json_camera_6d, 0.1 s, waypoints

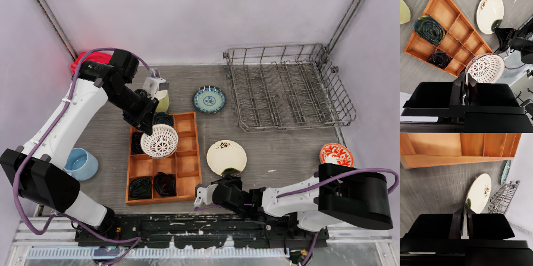R 96 161 861, -35 -28 89, -1 -95 -31, 3. L -155 -11 733, 46 37 81, 69 42 -59, 4. Camera 855, -2 -50 -87
{"right": {"position": [0.096, 0.161, 0.861], "rotation": [-0.936, 0.113, -0.334, -0.006, -0.952, -0.305], "gripper": 0.003}, "left": {"position": [-0.155, -0.011, 0.733], "rotation": [0.562, -0.825, 0.061, 0.687, 0.424, -0.590], "gripper": 0.004}}

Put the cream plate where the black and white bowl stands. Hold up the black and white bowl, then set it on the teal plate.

{"right": {"position": [0.096, 0.162, 0.861], "rotation": [-0.936, 0.118, -0.332, -0.012, -0.953, -0.303], "gripper": 0.016}, "left": {"position": [-0.155, -0.011, 0.733], "rotation": [0.562, -0.825, 0.061, 0.685, 0.422, -0.594], "gripper": 0.000}}
